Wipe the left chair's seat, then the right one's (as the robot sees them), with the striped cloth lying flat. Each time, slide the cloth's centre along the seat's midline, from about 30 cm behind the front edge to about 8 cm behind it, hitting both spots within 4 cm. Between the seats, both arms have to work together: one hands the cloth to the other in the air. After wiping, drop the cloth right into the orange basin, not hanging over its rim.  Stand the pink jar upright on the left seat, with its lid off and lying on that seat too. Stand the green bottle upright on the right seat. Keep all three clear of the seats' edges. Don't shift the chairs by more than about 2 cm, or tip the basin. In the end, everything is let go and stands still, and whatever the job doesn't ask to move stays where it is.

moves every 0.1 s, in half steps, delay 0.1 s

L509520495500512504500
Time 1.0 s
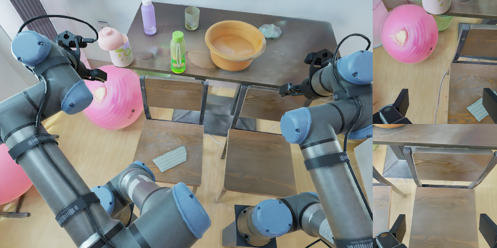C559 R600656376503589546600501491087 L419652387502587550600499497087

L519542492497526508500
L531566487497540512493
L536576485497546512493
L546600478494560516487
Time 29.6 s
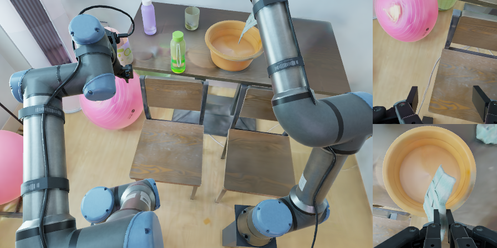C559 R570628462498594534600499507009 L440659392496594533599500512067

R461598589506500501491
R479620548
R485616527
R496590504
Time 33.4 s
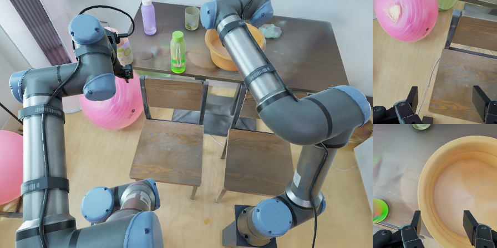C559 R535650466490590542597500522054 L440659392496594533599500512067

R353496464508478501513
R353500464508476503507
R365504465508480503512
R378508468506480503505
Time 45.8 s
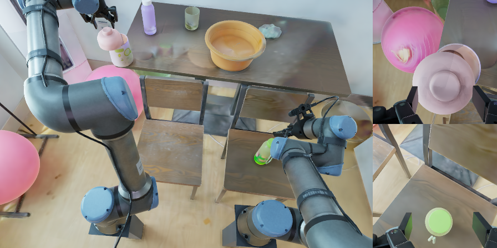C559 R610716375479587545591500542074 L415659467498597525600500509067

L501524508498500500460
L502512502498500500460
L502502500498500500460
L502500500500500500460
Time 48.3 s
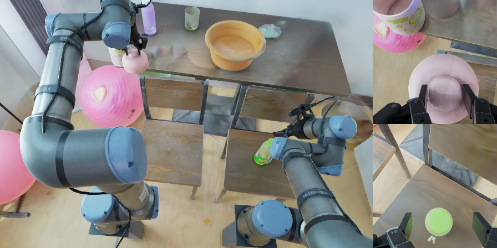C559 R610716375479587545591500542074 L453663429498597524600500509045

L601532395
L600534397
L598550401
L596562405
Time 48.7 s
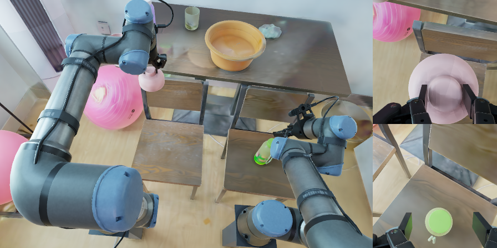C559 R610716375479587545591500542074 L472670410498597524600500509045

L586584416
L582596423
L568616438
L559624449
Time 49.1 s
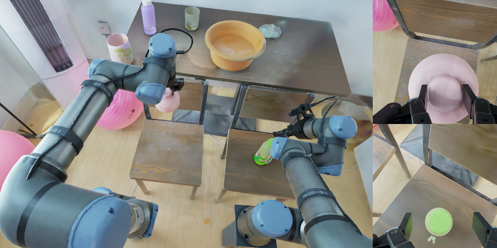C559 R610716375479587545591500542074 L487687395498597524600500509045

L543636466
L539640476
L530646485
L525648488
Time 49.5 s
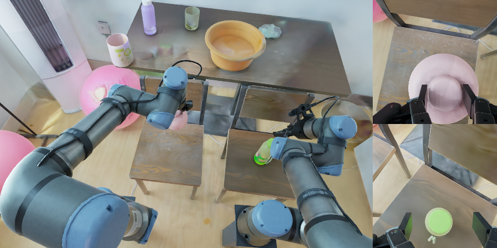C559 R610716375479587545591500542074 L494713390498597525600500509045

L521650492
L521648492
L523648492
L523648492
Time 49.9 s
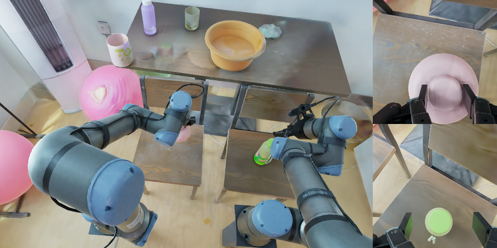C559 R610716375479587545591500542074 L498740389498597525600500509045

L521648492
L519648494
L511626495
L504606498
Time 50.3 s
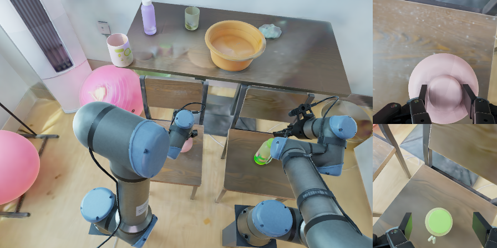C559 R610716375479587545591500542074 L502766387498597525600500509045

L500568498
L500546500
L500524500
L500520500
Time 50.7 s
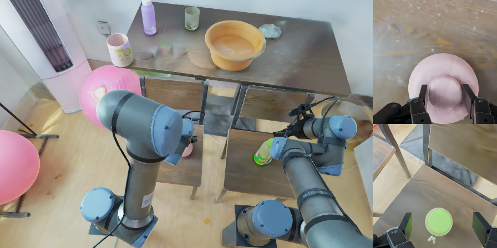C559 R610716375479587545591500542074 L502776387498597524600500509045

L500510502
L500504502
hold
hold
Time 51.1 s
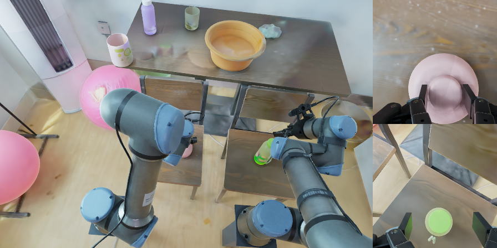C559 R610716375479587545591500542074 L502778387498597524600500509045

L500500502500500500519
L500500500500500500519
L500500500500500500519
L500500500500500500515
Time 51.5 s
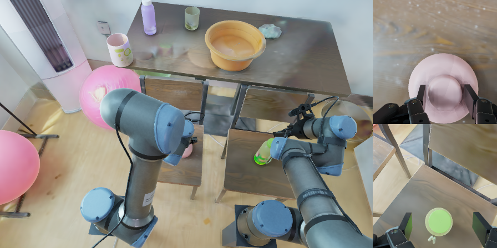C559 R610716375479587545591500542074 L502778387498597525600500509063

hold
hold
hold
L500486500
L500472500
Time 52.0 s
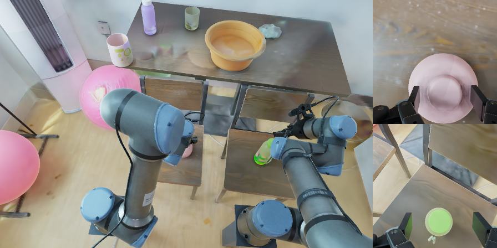C559 R610716375479587545591500542074 L502777387497597524600500509064

L500434502
L498408502
L491376507
L485364511
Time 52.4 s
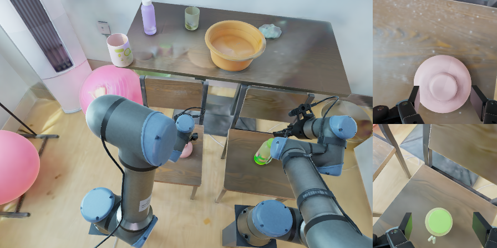C559 R610716375479587545591500542074 L501763387497597524600501509064

L476356518
L472358519502502500500
L468360521502502500496
L468360521
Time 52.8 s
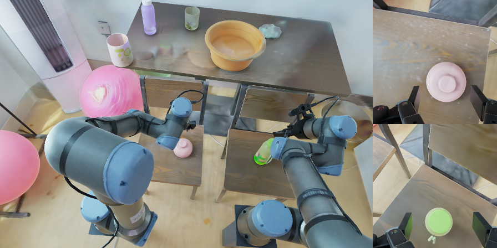C559 R610716375479587545591500542074 L496737391497597525600501508064

L468358523500502498494
L468358521
L468360523
L465362525
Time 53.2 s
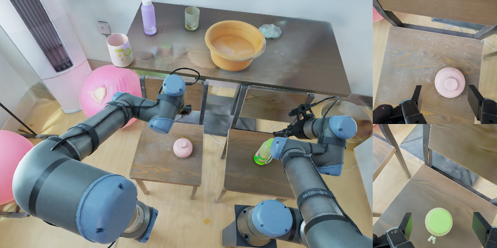C559 R610716375479587545591500542074 L490712394498597525600500507058

L458366536
L454368542
L446380557500502500494
L441388567500502500494
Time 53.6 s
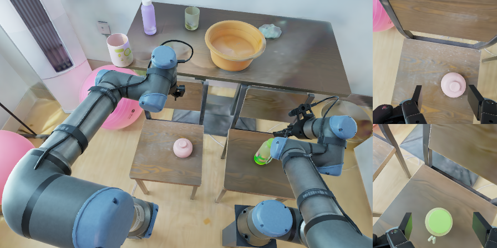C559 R610716375479587545591500542074 L482688402498597525600500507058

L432408584500502500492
L427422593
L422444605500500500495
L421456611
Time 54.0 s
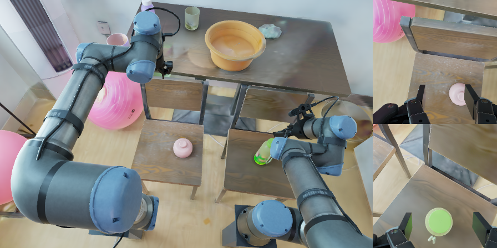C559 R610716375479587545591500542074 L469673419498597525600500506049

L419476615
L418484617
L420496617500502500500
L420498619
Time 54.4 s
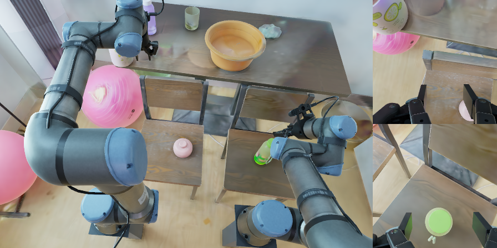C559 R610716375479587545591500542074 L454669440498597525600500506047

L420502619500502500495
L420502619500502500495
L427502608500502500493
L434500596
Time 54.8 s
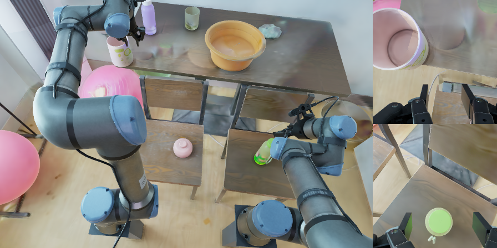C559 R610716375479587545591500542074 L440670461499597525600500505042

L455500568
L469500547
L488502521
L493500509
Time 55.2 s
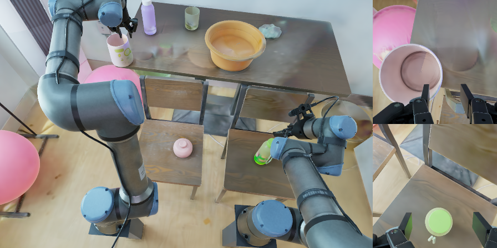C559 R610716375479587545591500542074 L433670472499597525600500505040

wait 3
L500510502
L502520504
L501542510
L503556514
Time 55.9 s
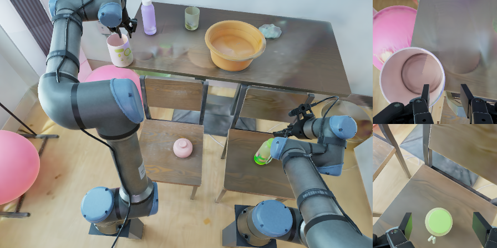C559 R610716375479587545591500542074 L433673472499597525600500505040

L502560516
L503552514
L501540510
L501532508
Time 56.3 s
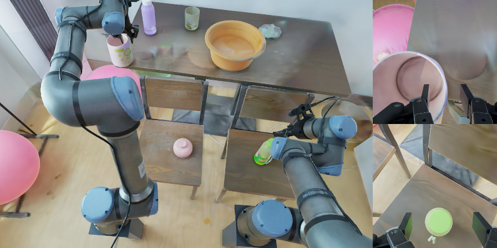C559 R610716375479587545591500542074 L433682475499597525600500505040

L502518504500500500460
L502510502500500500460
L504502498500500500460
L502502500500500500476
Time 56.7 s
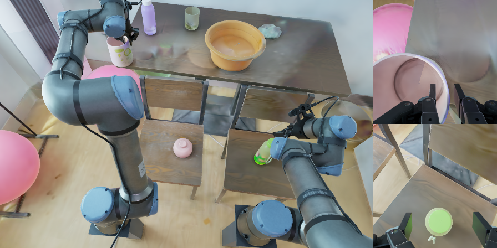C559 R610716375479587545591500542074 L433684476499597525600500505007

L502502500500500500493
L502500500500500500493
L502500500500500500493
L502486500
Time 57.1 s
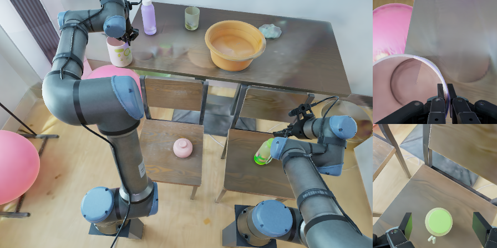C559 R610716375479587545591500542074 L433685476499597525600500505007

L502472500
L502438498
L502416496
L513416473
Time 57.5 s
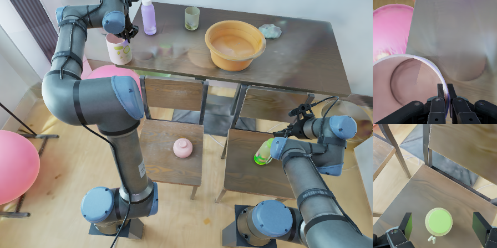C559 R610716375479587545591500542074 L433676475499597524600500505007

L523436452
L540468413
L549486392
L559496371
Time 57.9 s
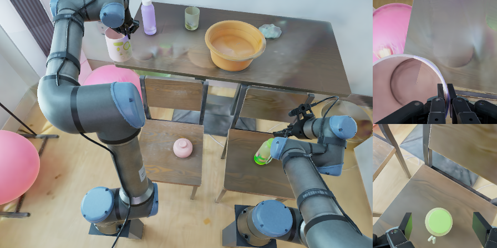C559 R610716375479587545591500542074 L439669462499597524600500505007

L561494369
L563494367
L561496367
L561496369
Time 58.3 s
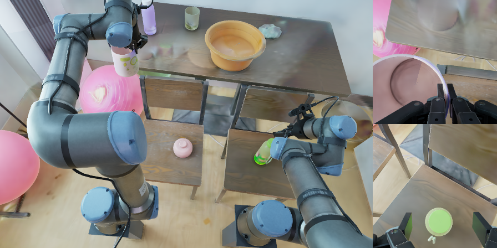C559 R610716375479587545591500542074 L451669438499597525600500505007

L561496369
L561506369
L561518371
L558548381
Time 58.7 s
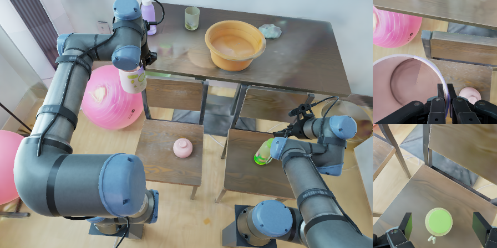C559 R610716375479587545591500542074 L462671414499597525600500505007

L555568391
L544600414
L537614433
L526632462
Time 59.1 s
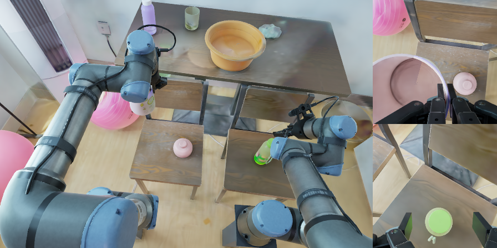C559 R610716375479587545591500542074 L470687397499597525600500505007

L520636476
L513642487
L513642489
L511644491
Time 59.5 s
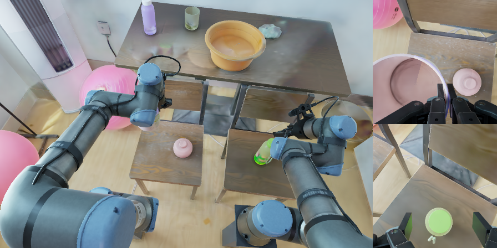C559 R610716375479587545591500542074 L474713394499597525600500505007

L513642493
L511644491
L513642493
L511642493
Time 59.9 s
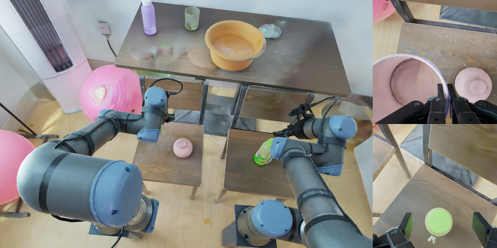C559 R610716375479587545591500542074 L476739393499597525600500505007

L509640495
L505618494
L502598496
L500560500
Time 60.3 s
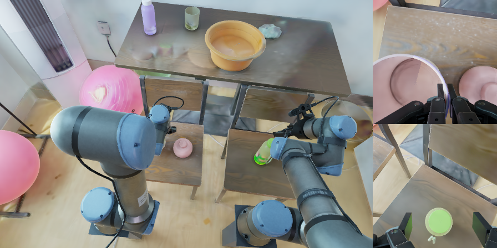C559 R610716375479587545591500542074 L477761392499597525600500505007

L500540500
L500520502
L500518500
L500510500
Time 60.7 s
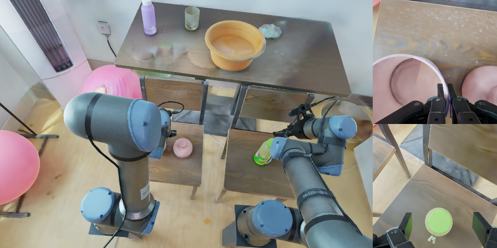C559 R610716375479587545591500542074 L477767392499597525600500505007

L500504500
hold
hold
L500500502500500500529
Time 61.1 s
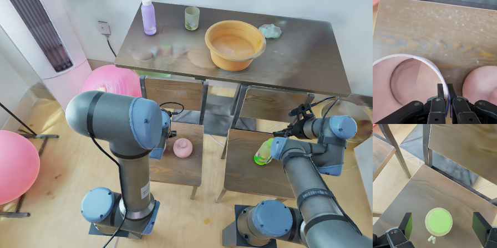C559 R610716375479587545591500542074 L477768392499597525600500505007

L500500502500500500529
L500486502500500500529
L498476500500500500519
L500454500500500500506
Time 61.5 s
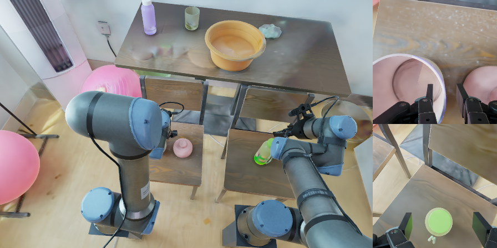C559 R610716375479587545591500542074 L477766392499597525600500505035

L500444500
L500420502
L500404502
L500398502
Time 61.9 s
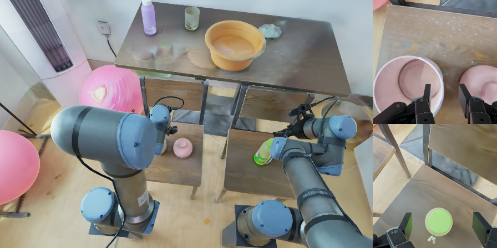C559 R610716375479587545591500542074 L477753392499597525600500505036

L500402502
L500428500
L500448502
L500478500
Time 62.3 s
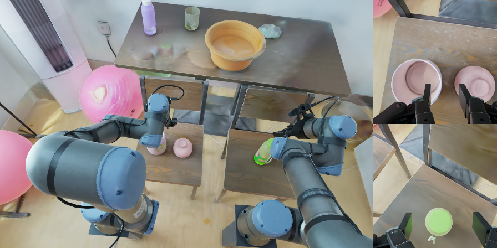C559 R610716375479587545591500542074 L477739392499597525600500505036

L500490502
hold
hold
hold
